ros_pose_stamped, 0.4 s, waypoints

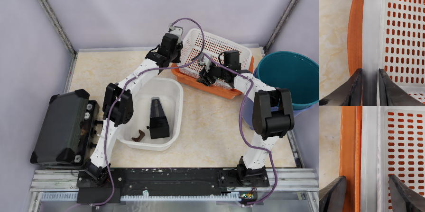R 462 -151 131, 47 73 -49, 88 -42 21, 42. L 568 -44 166, 79 -36 -50, -36 -93 10, 15. Camera -164 14 968, 48 3 -88, 0 -100 -4
right_pose: {position: {x: 0.4622, y: -0.1511, z: 0.1310}, orientation: {x: -0.701, y: -0.504, z: -0.470, w: 0.186}}
right_gripper: {position: 0.0417}
left_pose: {position: {x: 0.5676, y: -0.0436, z: 0.1662}, orientation: {x: 0.856, y: -0.133, z: 0.481, w: 0.133}}
left_gripper: {position: 0.0153}

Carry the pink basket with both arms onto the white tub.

right_pose: {position: {x: 0.4628, y: -0.1541, z: 0.1323}, orientation: {x: -0.694, y: -0.505, z: -0.477, w: 0.191}}
right_gripper: {position: 0.0423}
left_pose: {position: {x: 0.5676, y: -0.0436, z: 0.1662}, orientation: {x: 0.854, y: -0.136, z: 0.482, w: 0.137}}
left_gripper: {position: 0.0000}
